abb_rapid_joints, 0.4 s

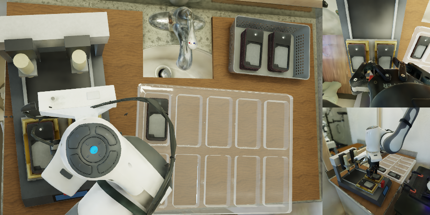R joints -32 21 56 -142 -35 149 -139, 412 223 92, 0 1 -100, 18 -98 -1, 69. Camera 435 236 868, 8 -23 -97, 6 -97 23
MoveAbsJ [-32.1,20.5,55.8,-142.2,-34.6,149.5,-139.1], vmax, fine, tool0;
g_MoveTo 69.0;

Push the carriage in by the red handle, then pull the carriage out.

MoveAbsJ [-66.7,9.2,95.0,-148.8,-15.6,145.4,-148.6], vmax, fine, tool0;
g_MoveTo 56.3;
